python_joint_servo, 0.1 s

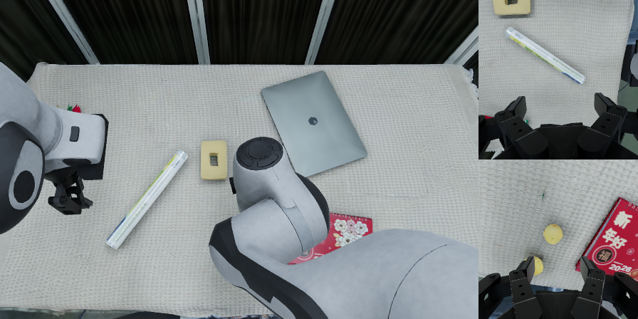R joints 37 -12 -4 -161 4 135 -29, 251 -71 109, -24 -7 -97, 25 -97 1, 57. L joints 1 -40 -1 -153 0 113 44, 333 253 301, 0 1 -100, -100 -3 0, 85. Camera 151 -15 872, 35 0 -94, -1 -100 0
right.servo_j([0.650, -0.210, -0.072, -2.807, 0.075, 2.350, -0.514])
right.gripper.move(0.057)
left.servo_j([0.017, -0.704, -0.010, -2.678, 0.002, 1.979, 0.766])
left.gripper.move(0.085)

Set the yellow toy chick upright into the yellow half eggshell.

right.servo_j([0.665, -0.174, -0.069, -2.792, 0.082, 2.362, -0.570])
